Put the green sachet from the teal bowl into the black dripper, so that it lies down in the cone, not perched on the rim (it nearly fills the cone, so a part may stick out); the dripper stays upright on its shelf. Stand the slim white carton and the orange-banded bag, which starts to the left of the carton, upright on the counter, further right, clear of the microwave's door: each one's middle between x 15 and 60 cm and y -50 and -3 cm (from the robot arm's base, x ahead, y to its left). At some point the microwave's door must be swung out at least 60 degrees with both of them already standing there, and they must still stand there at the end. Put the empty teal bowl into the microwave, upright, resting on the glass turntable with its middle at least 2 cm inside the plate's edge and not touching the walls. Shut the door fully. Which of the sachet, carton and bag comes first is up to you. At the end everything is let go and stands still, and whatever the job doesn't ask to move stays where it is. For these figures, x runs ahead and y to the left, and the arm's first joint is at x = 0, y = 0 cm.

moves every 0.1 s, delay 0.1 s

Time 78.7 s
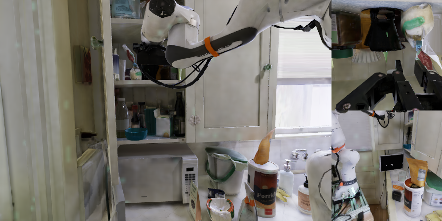C505 R477455456477517596403499476025e591464333

R496548487491494496500
R496535490493494497500
R496536492493494497500
R496537493493494497500
R495543493492493497500
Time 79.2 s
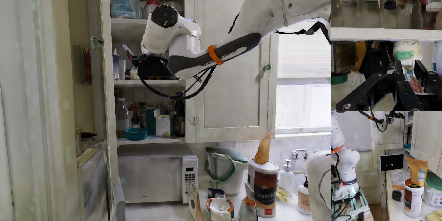C505 R476471452472526593404500471025e593464333

R497533495493494497500
R496534496494494497500
R493535496494493496500
R491541497493492496500
R492531498495494496500
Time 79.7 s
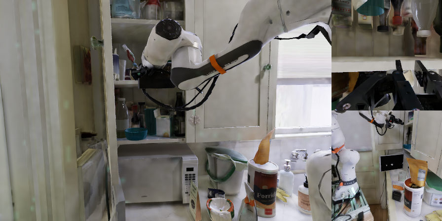C505 R474486450467534588406500465025e594464333

R490533501495493495500
R486535503496493495500
R483541504495492494500
R486532505497494495500
R484532507497493494500
